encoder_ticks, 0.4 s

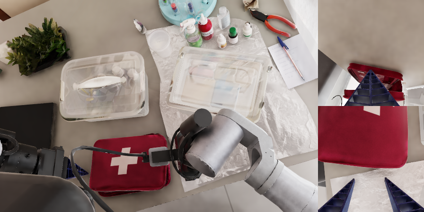R joints -21 -35 42 -118 -51 78 -136, 224 -24 31, -7 51 -86, 98 19 3, 63. L joints -8 84 -48 -107 115 43 -12, 165 256 29, -12 -53 -84, 95 20 -26, 0. Camera 150 -203 867, 24 27 -93, 6 -96 -27
1804,1652,2523,710,1473,2935,496,63,1952,3004,1503,835,3354,2542,1913,0

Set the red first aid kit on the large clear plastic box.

1784,1700,2576,755,1509,2910,517,62,1914,2953,1472,832,3280,2529,1836,0
